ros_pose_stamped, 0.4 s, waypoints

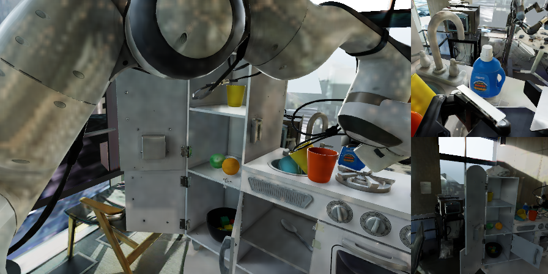R 721 -438 545, 91 20 -35, 21 -98 0, 88. Camera -79 -350 712, 86 46 -23, 48 -88 4
pose: {position: {x: 0.7213, y: -0.4376, z: 0.5454}, orientation: {x: -0.818, y: -0.086, z: -0.565, w: 0.061}}
gripper: {position: 0.0876}

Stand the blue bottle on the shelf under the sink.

pose: {position: {x: 0.7873, y: -0.4158, z: 0.5042}, orientation: {x: -0.817, y: -0.094, z: -0.564, w: 0.068}}
gripper: {position: 0.0873}
